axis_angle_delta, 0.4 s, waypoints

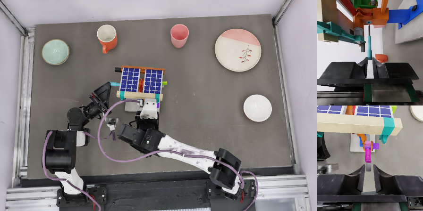R 271 15 157, 75 -10 -65, -11 -99 3, 26. L 423 170 142, 60 -80 0, 1 1 -100, 15. Camera -14 -11 1441, 26 -1 -97, -5 -100 0

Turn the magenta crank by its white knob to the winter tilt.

right position: 0.0 0.6 0.7; rotation: 0.61 -0.70 -0.36 1.4; gripper: 2.6
left position: 0.0 0.0 0.0; gripper: 0.0
